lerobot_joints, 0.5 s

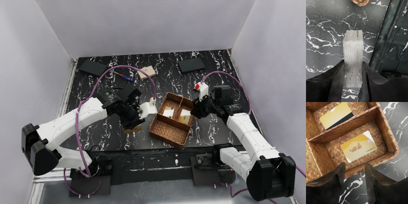R joints 4 54 33 -28 -29 -21, 236 -216 120, 54 52 -66, 62 -77 -10, 33. L joints -51 78 68 -62 10 27, 158 94 161, 5 -36 -93, -98 -19 2, 26. Camera -153 11 868, 51 -2 -86, -6 -100 -1
{"right_j1.pos": 4.4, "right_j2.pos": 53.7, "right_j3.pos": 32.7, "right_j4.pos": -27.8, "right_j5.pos": -29.5, "right_j6.pos": -20.6, "right_grip.pos": 36, "left_j1.pos": -50.9, "left_j2.pos": 77.9, "left_j3.pos": 68.2, "left_j4.pos": -62.2, "left_j5.pos": 10.0, "left_j6.pos": 27.1, "left_grip.pos": 28}

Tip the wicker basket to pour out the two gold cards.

{"right_j1.pos": 17.3, "right_j2.pos": 46.8, "right_j3.pos": 27.6, "right_j4.pos": -21.6, "right_j5.pos": -33.4, "right_j6.pos": -21.7, "right_grip.pos": 35, "left_j1.pos": -35.9, "left_j2.pos": 65.4, "left_j3.pos": 61.1, "left_j4.pos": -66.4, "left_j5.pos": 7.8, "left_j6.pos": 23.8, "left_grip.pos": 21}
